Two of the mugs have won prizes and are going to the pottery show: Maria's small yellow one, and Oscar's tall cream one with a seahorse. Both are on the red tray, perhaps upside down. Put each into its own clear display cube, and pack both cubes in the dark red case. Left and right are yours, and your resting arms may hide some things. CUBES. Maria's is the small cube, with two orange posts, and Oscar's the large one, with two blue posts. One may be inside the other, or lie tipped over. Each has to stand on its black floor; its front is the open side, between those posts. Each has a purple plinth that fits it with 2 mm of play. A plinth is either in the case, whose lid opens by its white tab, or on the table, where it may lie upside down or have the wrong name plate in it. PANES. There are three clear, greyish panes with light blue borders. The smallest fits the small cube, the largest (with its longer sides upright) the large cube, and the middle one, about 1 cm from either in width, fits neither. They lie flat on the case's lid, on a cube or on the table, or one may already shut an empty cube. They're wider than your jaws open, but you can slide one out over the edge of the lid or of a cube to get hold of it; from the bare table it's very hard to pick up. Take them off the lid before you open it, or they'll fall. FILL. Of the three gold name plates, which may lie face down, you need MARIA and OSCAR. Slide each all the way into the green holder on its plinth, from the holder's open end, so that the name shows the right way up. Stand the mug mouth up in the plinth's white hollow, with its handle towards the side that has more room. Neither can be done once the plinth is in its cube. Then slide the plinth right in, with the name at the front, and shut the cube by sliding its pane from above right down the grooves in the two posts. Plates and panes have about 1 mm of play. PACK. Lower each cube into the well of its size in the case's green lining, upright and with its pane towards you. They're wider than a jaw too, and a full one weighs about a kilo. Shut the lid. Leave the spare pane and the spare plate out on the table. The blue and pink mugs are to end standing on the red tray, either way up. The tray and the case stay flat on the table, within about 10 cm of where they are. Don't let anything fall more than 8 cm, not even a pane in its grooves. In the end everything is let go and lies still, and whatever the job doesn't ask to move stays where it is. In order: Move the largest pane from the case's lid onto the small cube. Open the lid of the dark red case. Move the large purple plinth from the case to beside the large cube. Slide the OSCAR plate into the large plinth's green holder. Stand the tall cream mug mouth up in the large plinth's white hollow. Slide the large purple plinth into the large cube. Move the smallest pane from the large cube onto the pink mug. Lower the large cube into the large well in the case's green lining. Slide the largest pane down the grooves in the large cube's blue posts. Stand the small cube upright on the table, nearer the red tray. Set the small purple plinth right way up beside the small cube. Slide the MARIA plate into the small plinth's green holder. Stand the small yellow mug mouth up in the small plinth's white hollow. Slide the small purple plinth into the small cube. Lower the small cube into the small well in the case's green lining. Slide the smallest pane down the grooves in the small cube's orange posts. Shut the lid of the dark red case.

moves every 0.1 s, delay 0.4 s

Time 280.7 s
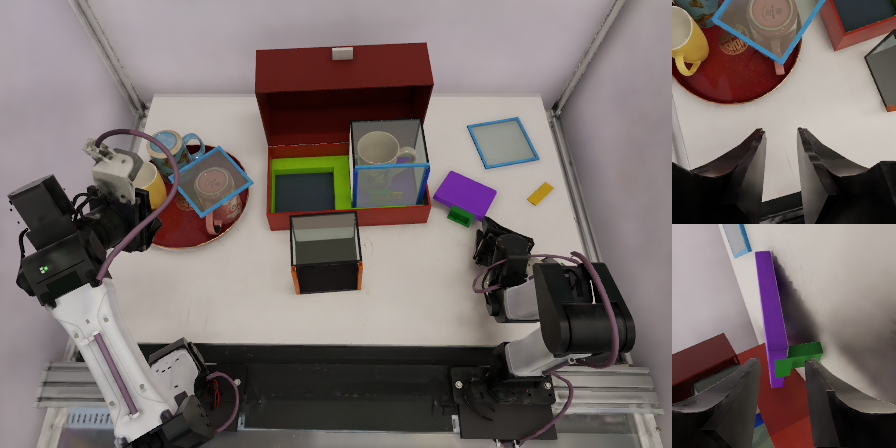C561 R582732379525543587479590461036 L419669352521557580597501474026

R501501513503498499500
R501501511502498499500
R501502510
R501503511502499500500
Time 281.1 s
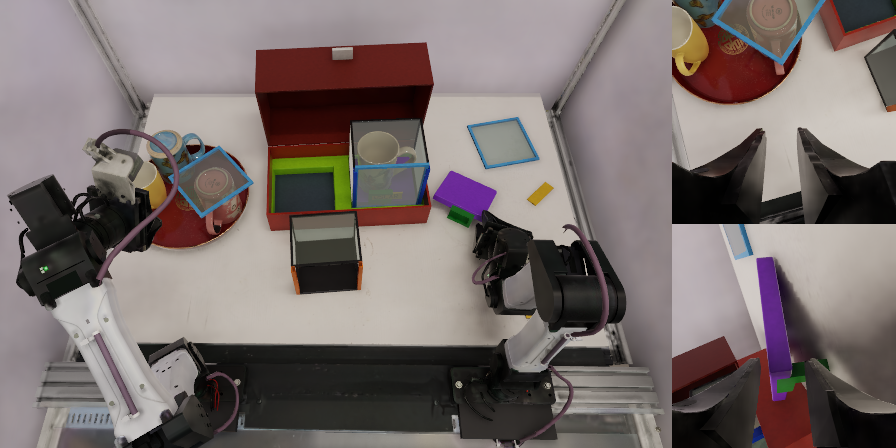C561 R582734384524542587479590462036 L419669352521557580597501474026

R500504508
R500505506
R501504506
R502504508
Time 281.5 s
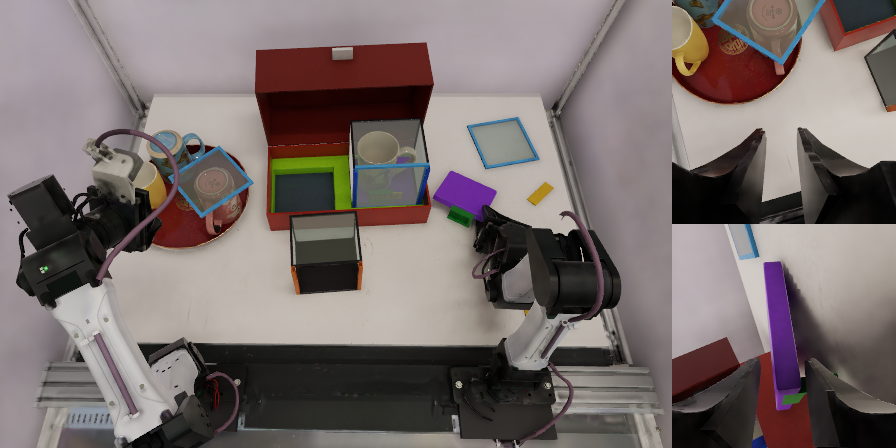C561 R583734388523540588481591464036 L419669352521557580597501474026

R502505508
R502505505
R501504502
R500504500
